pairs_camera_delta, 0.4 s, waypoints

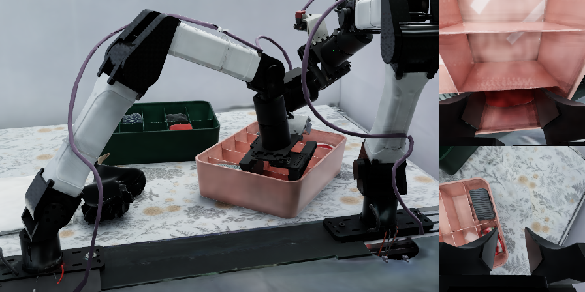R 224 -139 1328, -46 35 82, 71 -41 57, 44. L 112 87 1143, 20 84 51, 86 11 -51, 74. Camera 539, 0 -93 -36

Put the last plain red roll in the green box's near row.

R: position x=+0 y=+0 z=+0 grip=+1 | L: position x=-8 y=-39 z=-15 rotation rx=+2.2 ry=+1.9 rz=-3.7 grip=-3
